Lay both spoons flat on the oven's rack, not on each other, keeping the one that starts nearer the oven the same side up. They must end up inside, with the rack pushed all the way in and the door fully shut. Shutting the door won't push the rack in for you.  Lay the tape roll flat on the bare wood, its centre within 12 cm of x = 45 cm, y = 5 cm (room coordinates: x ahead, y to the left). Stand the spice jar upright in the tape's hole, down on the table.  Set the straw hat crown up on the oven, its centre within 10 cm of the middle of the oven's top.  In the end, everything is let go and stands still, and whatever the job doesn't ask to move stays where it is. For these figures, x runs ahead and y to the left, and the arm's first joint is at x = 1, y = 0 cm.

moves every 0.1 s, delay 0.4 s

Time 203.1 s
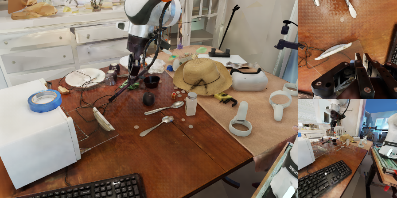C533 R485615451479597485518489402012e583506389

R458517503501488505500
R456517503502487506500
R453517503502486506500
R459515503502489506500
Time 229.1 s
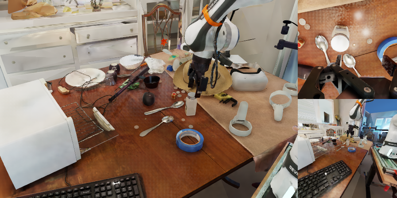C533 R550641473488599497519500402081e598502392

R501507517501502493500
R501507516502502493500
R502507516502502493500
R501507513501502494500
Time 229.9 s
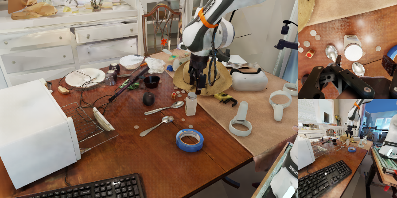C533 R553642481496600499516500401081e594505397

R498505506501501496500
R498505505501501497500
R499504504
R500503502
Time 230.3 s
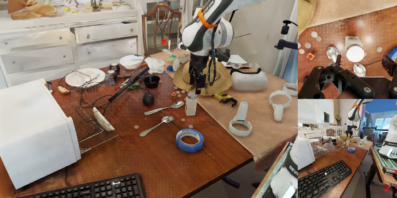C533 R553642482497600499515499401081e593505397

hold
hold
hold
hold
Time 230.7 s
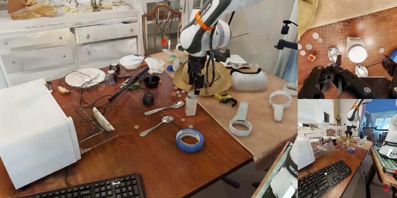C533 R552643483500600500514500401081e592506398

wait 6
R499512499500501500500
R499522499500502500500
R498525499
R498530500
R497531500
R496529500
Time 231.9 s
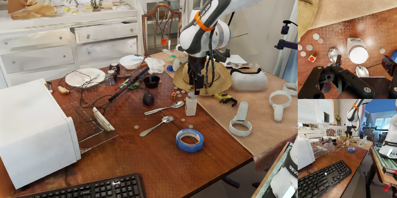C533 R553644483500600500513500401081e591507399

R496523501
R497520501
R497517502
R497516502
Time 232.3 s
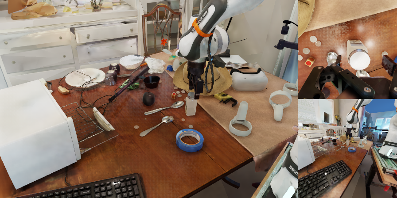C533 R553651483502600500513500401081e589509402

R497517502
R497514502
R497515503
R497515503
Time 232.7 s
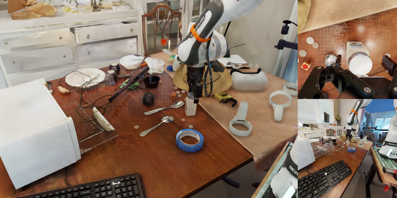C533 R553655482502600500512500401081e586510404

R497513503
R497511503
R497509503
R497507504500500503460
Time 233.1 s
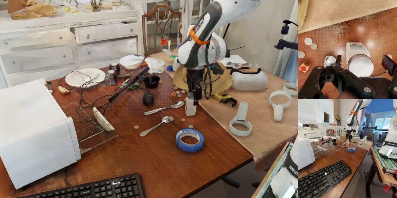C533 R553657482502600500512500401081e585511405

R498506504500500502460
R499504503500500501460
R499503502500500500460
R499501500500500500460
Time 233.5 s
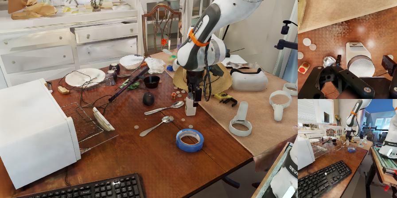C533 R553659482501600500511500401079e585512406

R499500500500500500460
R500499499500500500460
R500499499500500500460
R500499499500500500460
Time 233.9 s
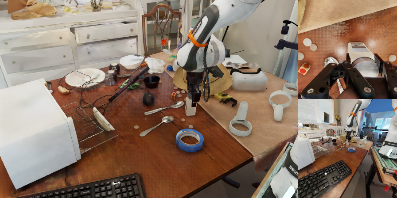C533 R552660483500600500511500401045e584513407

hold
hold
hold
hold
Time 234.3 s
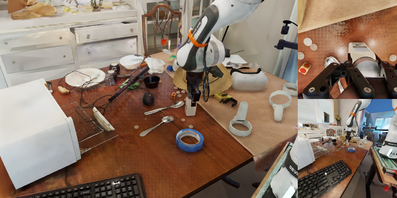C533 R552660483500600500511500401043e585513406

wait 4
R499477491
R498455482500499500490
R496450469500497500490
R498450457500495500490
R501458449500495499490
R505472459499497498490
R506484458499496498490
R505493456500495498490
R503498451500493498490
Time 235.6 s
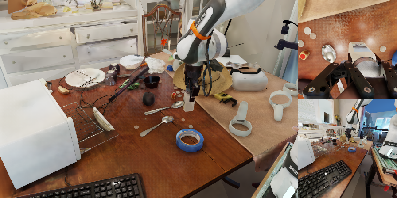C533 R549651479499600500515501401043e588508401

R501498460501495499490
R499498460502494499490
R499497459502493500490
R499498456502493500490
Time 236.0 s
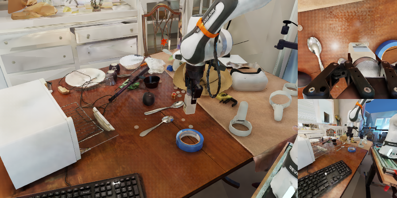C533 R548646465499600499522499402043e594503392

R499497463502494500490
R500497467503495500490
R500496472503496500490
R500496475503497500490
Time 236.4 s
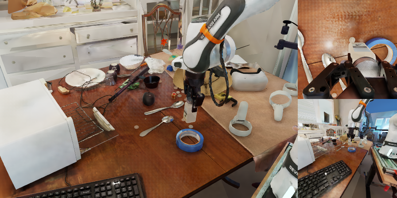C533 R546648453500600498530498405043e596501388

R500496478502497500490
R500496482502498500490
R501495486
R501495488502499500490
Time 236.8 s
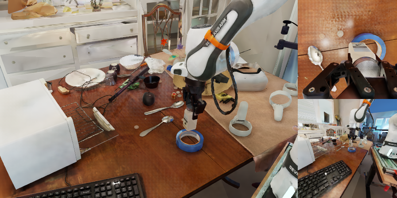C533 R545649443500600498536498407043e598500384

R501495489
R500496489503499500490
R500496489
R500496491
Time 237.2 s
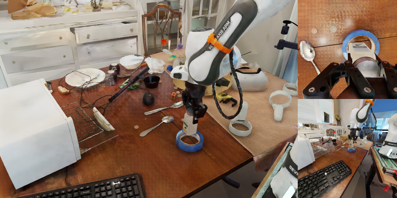C533 R545649438500600498539498408043e599499382

R501495494
R502494497
R502494499
R502494500
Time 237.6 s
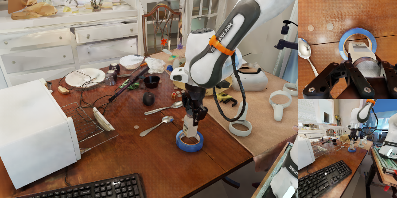C533 R544650435500600498541498409043e600499382

R502495500
R502495499
R501497499
R501498500
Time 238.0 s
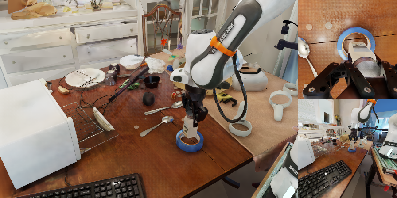C533 R544650434500600498541498409043e600499381

hold
hold
hold
hold
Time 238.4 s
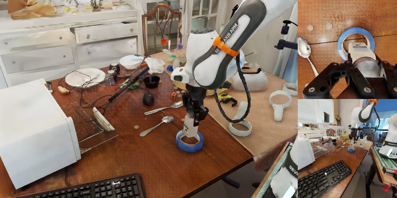C533 R544648434500600500540500408043e601498380

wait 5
R502510500
R504518501
R504518500
R504521500
R502521501
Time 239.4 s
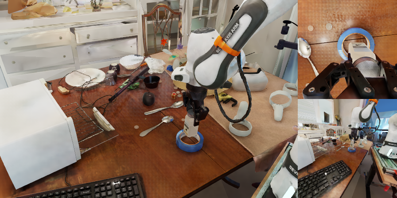C533 R545648434500600500540500408043e602498380

R501519501
R500515501
R500513501
R499511501
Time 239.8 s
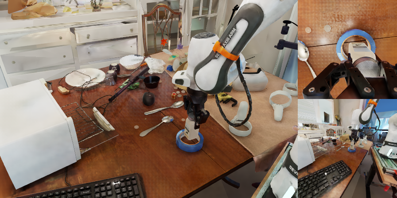C533 R546652434500600501539501408043e599499382

R498511501
R498512501
R498513501
R498511501
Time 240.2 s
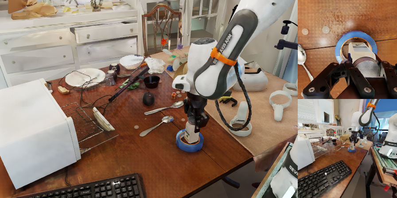C533 R546656434500600501540501408043e595501385

R497508501
R497505501
R496503501
R496502501
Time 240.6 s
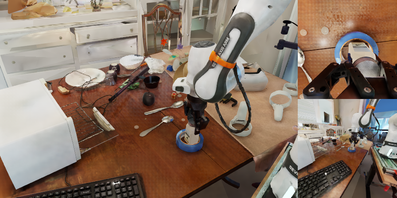C533 R547659434500600501539501408043e593501386

R496502501
R496502501
R497502501
R498502500
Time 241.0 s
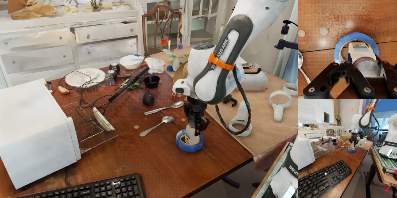C533 R547660434500600501539501408043e592502387

hold
hold
R502501499
R502501499
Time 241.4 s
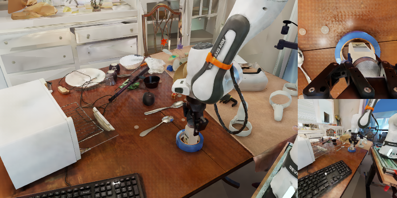C533 R546660434500600501540501408043e591502387

R502501499
R502501499
R502501499
R502501499
R502501499
R502501499499499500533
R502501499499499500533
R502501499499499499533
R501500500500500500525
R500498501500500500515
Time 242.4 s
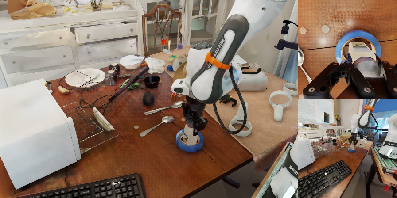C533 R545660434500600500540501408043e591502388

R499496501500500500506
R499496501
R499496501
R499496501
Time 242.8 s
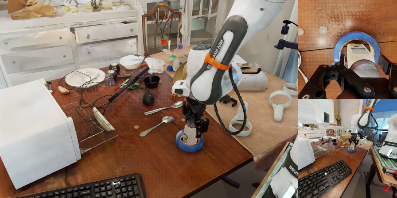C533 R546662434500600499541499409073e591503388

R499497501
R500497500
R500498500
hold
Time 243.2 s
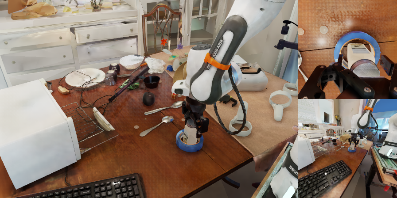C533 R546661434500600499541499409075e591503388

R501476500
R501453500
R491441509501498501500
R481437517501496502500
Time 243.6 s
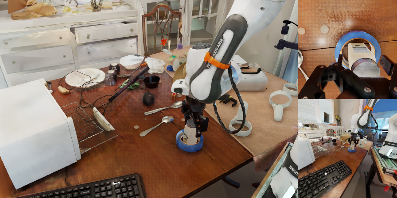C533 R545661434500600499541499409075e592502387

R473457524501494502500
R468481529500492502500
R465502532499491501500
R472513524499494500500
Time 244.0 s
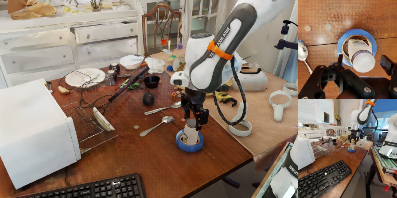C533 R545653435501600498542498409075e597500383

R470523525498493500476
R467529526498493500476
R462532529498491501479
R468528524498493500489
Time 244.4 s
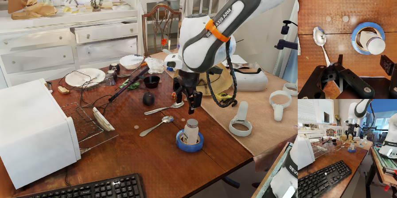C533 R537639442497600500548501412075e602498379

R468533524499493501473
R468537524499493501474
R467540525499492501477
R472537523499494502488
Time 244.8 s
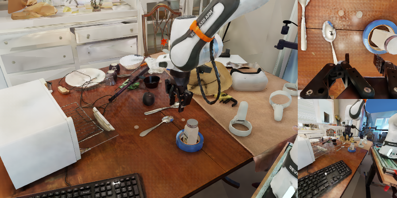C533 R530643449496600498554500416053e594501386

R476538519499496502500
R481536516500497502500
R484534513
R486531510500498501500
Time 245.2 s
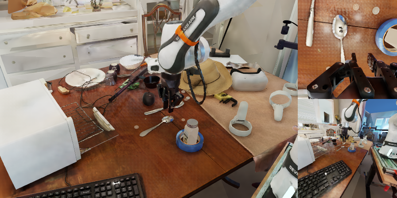C533 R522650455496600496561499421027e584507393

R488528508
R489525508
R489523507501499502500
R490522507
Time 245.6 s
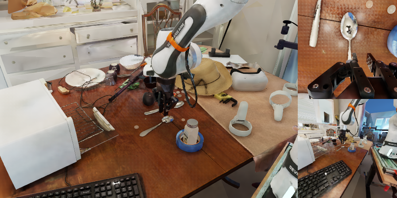C533 R518657458496600495564499423025e578512399

R490522506
R491521505
R492519504
R493516504
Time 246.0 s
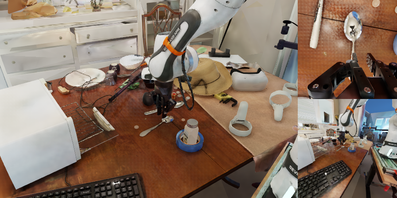C533 R516661460497600495565498424025e576515401

R494514503
R494512503
R494512503
R495512502
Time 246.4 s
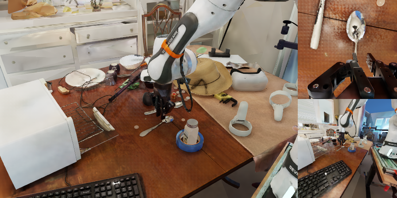C533 R515663460496600495565498424025e574516403

R496511502
R497509501
R498505501
hold
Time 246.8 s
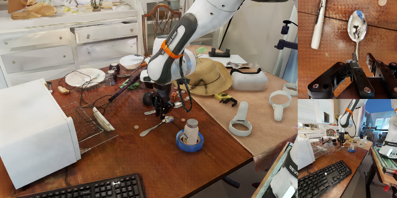C533 R515664461496600495565499424025e574517403

R500498500
R500497500
R501497499
R501497499
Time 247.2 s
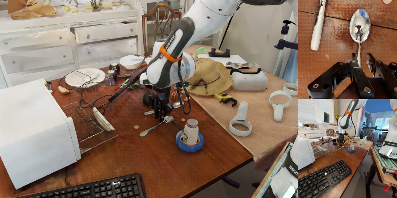C533 R514667461495600495565500424025e572519405

R502498499
R502498499
R502498499
R501498498
R501498498
R501504497499499500500
R501510497
R501514496
R501517497
R501516498
R500517500
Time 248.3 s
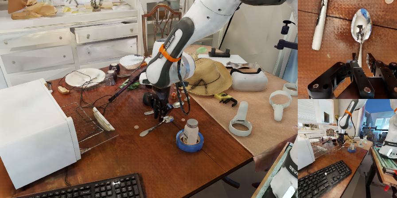C533 R513667462495600495565500424025e572519405

R499516501
R499516501
R498516502
R498516502
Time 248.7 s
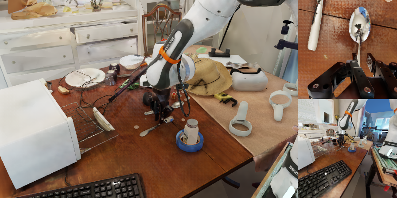C533 R514669460495600494566499425025e572520406

R497513502
R497511503
R497508503
R497507504
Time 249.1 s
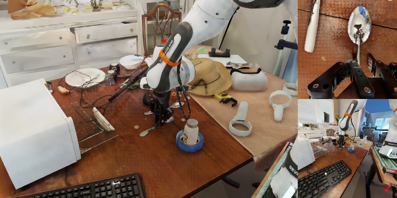C533 R514672460495600494566499425025e571521407

R497507504
R497507504
R497507503
R498506502
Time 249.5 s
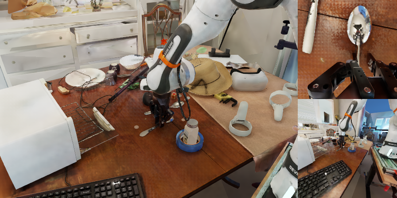C533 R514673460495600494566499425025e570522407

R498504501
hold
hold
hold
R501501499500500500475
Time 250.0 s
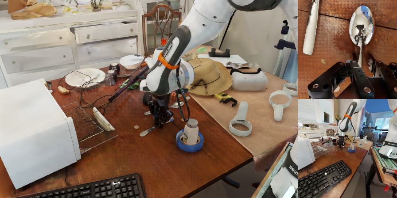C533 R514674460495600495566499425025e569523408

R501501499500500500475
R501501499500500500478
R502501498500499499488
R502501498500499499491
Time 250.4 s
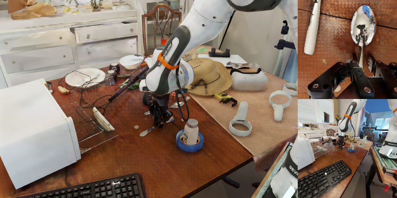C533 R513675461495600495566500425025e569523408

R502501498500500499491
R502501498500500499491
R502501498
R502501498
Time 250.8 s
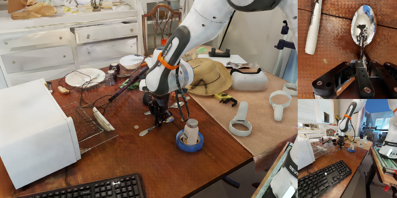C533 R513674461494600495566500425010e569523408

R502501498
R502501498
R502501498
R502501498
R502501498
R502501498
R502501499
R502501499
R502501499
R502501499
R502501499
R502501499
R502501499
R502501499
R502501499
R502478499
R502455499
R491437498498506500491
R479422499497512501491
R466429499496518502491
R457443500495522502491
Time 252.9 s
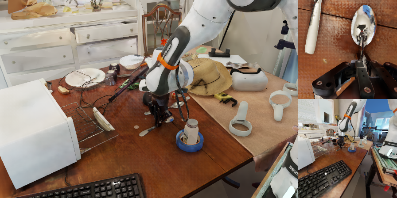C533 R513674461495600495566500425009e569523408

R466464502496518502491
R462476502495520502491
R458481503494523503491
R464484505495518503491
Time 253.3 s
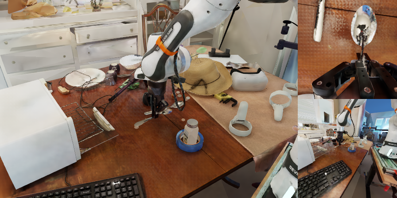C533 R508659459495600491558496419009e573517402

R458484506495519503491
R454483505494522502491
R461483506495518502491
R456482505494519503491
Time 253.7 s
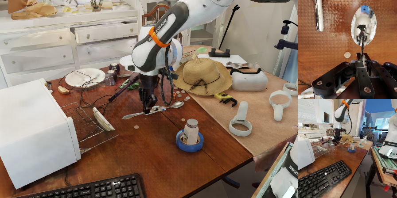C533 R499654457493599488542492410009e572517401

R452481505494522503491
R446479505493526503491
R442478504492527503491
R455481505494520503491
